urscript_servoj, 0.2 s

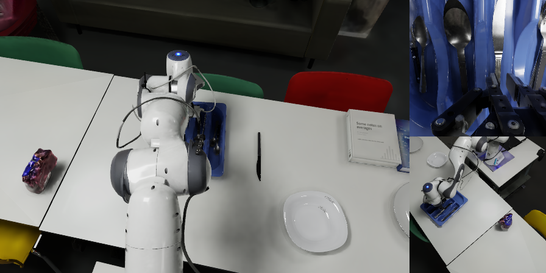R joints 13 56 -2 -68 3 123 3, 738 154 64, -2 0 -100, -15 99 0, 19. Camera 12 -95 1110, 53 12 -84, 22 -98 0
servoj([0.2330, 0.9813, -0.0372, -1.1814, 0.0473, 2.1422, 0.0496])
rq_move(200)

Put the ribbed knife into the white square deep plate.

servoj([0.2330, 1.0506, -0.0367, -1.1565, 0.0510, 2.2020, 0.0566])
rq_move(201)
